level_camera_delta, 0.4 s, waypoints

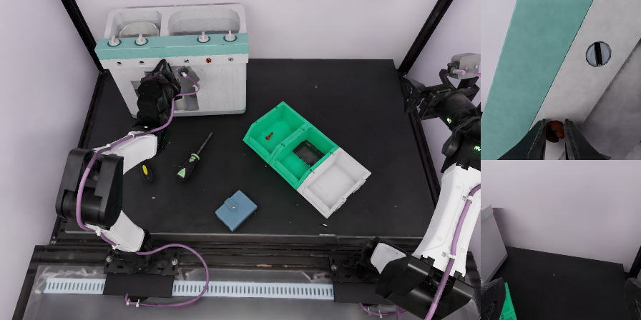R 395 551 495, -22 19 96, 97 1 22, 86. L -215 680 663, -4 0 100, 40 91 1, 13. Camera 955, -1 88 47, 100 1 0

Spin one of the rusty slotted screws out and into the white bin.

R500500500500500500501 L497502497505500389487
